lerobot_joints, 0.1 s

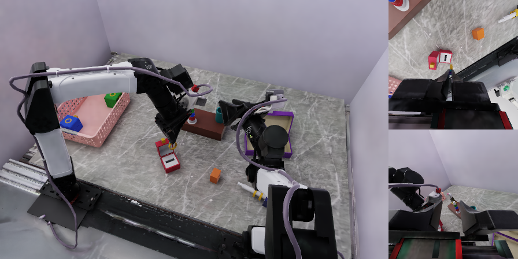R joints 14 72 22 67 -28 30, 321 -126 263, 70 66 28, 71 -61 -35, 48. L joints -46 102 90 -62 9 -15, 223 19 149, 9 -31 -95, -55 -81 22, 7. Camera -211 -204 799, 59 21 -78, 33 -95 -1
{"right_j1.pos": 14.0, "right_j2.pos": 71.7, "right_j3.pos": 22.3, "right_j4.pos": 67.2, "right_j5.pos": -28.2, "right_j6.pos": 30.3, "right_grip.pos": 54, "left_j1.pos": -46.4, "left_j2.pos": 101.6, "left_j3.pos": 89.9, "left_j4.pos": -61.9, "left_j5.pos": 8.6, "left_j6.pos": -15.2, "left_grip.pos": 7}

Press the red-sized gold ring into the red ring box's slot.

{"right_j1.pos": 14.2, "right_j2.pos": 73.1, "right_j3.pos": 21.5, "right_j4.pos": 66.9, "right_j5.pos": -27.4, "right_j6.pos": 30.4, "right_grip.pos": 55, "left_j1.pos": -57.3, "left_j2.pos": 99.7, "left_j3.pos": 81.2, "left_j4.pos": -54.1, "left_j5.pos": -16.1, "left_j6.pos": -11.8, "left_grip.pos": 0}
